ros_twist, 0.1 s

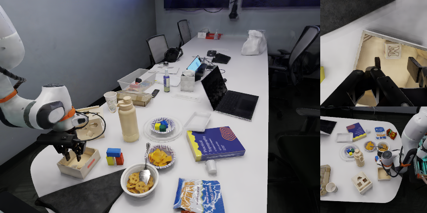R 353 195 82, -12 -1 -99, -37 93 4, 46. Camera 36 -407 677, 76 38 -53, 42 -91 -4

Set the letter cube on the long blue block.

twist: {linear: {x: -0.003, y: -0.002, z: -0.031}, angular: {x: 0.00, y: 0.00, z: 0.00}}
gripper: {position: 0.046}
